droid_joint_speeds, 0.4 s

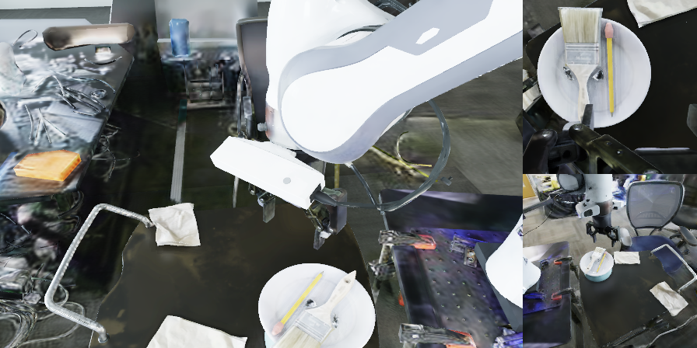R joints 108 38 -98 -153 55 131 88, 395 23 224, 1 0 -100, 83 -56 1, 88. Camera 406 464 633, 7 -82 -57, -100 -8 0

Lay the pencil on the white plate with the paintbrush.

done
